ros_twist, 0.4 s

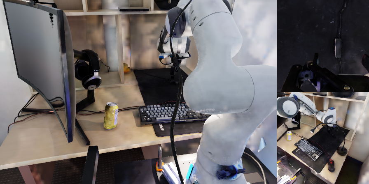R 778 -144 79, 20 -5 -98, 79 -58 19, 88. Camera -343 291 579, 87 -14 -47, -16 -99 0

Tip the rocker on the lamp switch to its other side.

twist: {linear: {x: 0.000, y: 0.000, z: 0.000}, angular: {x: 0.00, y: 0.00, z: 0.00}}
gripper: {position: 0.087}
